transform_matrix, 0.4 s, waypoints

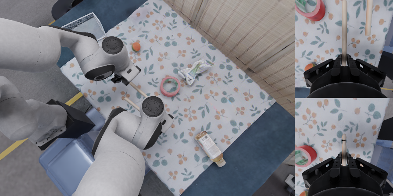R 347 -110 100, 0 0 -100, -99 -11 0, 14. L 400 128 103, 0 0 -100, -100 -5 0, 15. Camera 261 -172 1014, 15 15 -98, 71 -71 0
right matrix: 0.108 -0.994 -0.001 0.347 -0.994 -0.108 0.003 -0.110 -0.003 0.001 -1.000 0.100; gripper: 0.014
left matrix: 0.053 -0.999 0.004 0.400 -0.999 -0.053 0.000 0.128 0.000 -0.004 -1.000 0.103; gripper: 0.015

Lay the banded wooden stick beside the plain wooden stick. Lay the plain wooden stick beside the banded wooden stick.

right matrix: 0.052 -0.999 0.001 0.352 -0.999 -0.052 0.003 -0.085 -0.003 -0.001 -1.000 0.100; gripper: 0.000
left matrix: 0.055 -0.999 0.003 0.407 -0.999 -0.055 0.001 0.106 -0.001 -0.003 -1.000 0.101; gripper: 0.000
